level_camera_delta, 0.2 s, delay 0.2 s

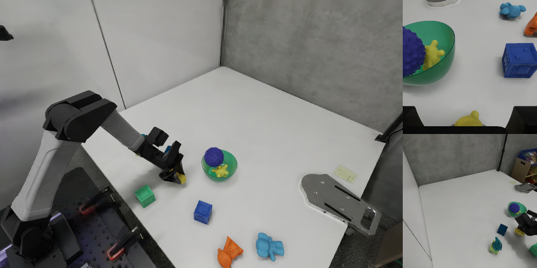R -78 699 472, 79 58 -20, -29 8 -95, 36. Camera 741, 1 69 73, 100 -1 0

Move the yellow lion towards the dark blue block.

R495511502501499500495
